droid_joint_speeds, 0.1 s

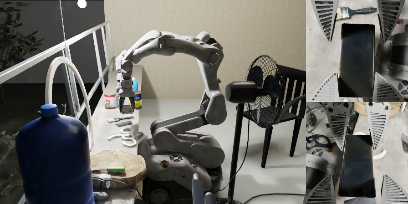R joints 38 -28 -137 -75 70 -1 51, 550 -15 177, -7 55 -83, 99 12 0, 107. L joints -43 25 126 -88 -66 47 -43, 540 75 176, 2 -14 -99, -99 -14 0, 78. Camera 558 1842 877, -11 -93 -34, -99 11 0

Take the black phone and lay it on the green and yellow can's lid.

[0.01, 0.04, -0.01, 0.00, 0.00, -0.04, -0.01, 0.44, 0.00, 0.00, 0.00, 0.00, 0.00, 0.00, 0.00, 0.43]
